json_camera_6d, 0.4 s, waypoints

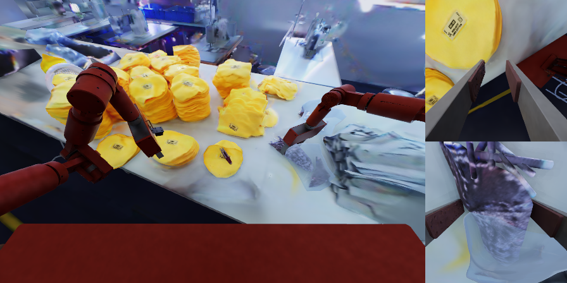R 389 36 726, -2 59 81, 91 -32 26, 90. L -204 40 545, 8 58 81, 54 66 -53, 29. Base. Head 0 51. Camera 611, 0 -63 -78
{"right": {"position": [0.389, 0.036, 0.726], "rotation": [-0.410, -0.742, 0.531, 0.912, -0.319, 0.258], "gripper": 0.090}, "left": {"position": [-0.204, 0.040, 0.545], "rotation": [0.838, -0.480, 0.259, 0.539, 0.657, -0.527], "gripper": 0.029}, "base": [0.000, 0.000, 0.000], "head": [0.000, 0.899]}

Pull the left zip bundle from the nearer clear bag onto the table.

{"right": {"position": [0.390, 0.035, 0.726], "rotation": [-0.409, -0.743, 0.531, 0.912, -0.319, 0.256], "gripper": 0.077}, "left": {"position": [-0.204, 0.040, 0.545], "rotation": [0.837, -0.481, 0.259, 0.540, 0.657, -0.526], "gripper": 0.029}, "base": [0.000, 0.000, 0.000], "head": [0.000, 0.897]}
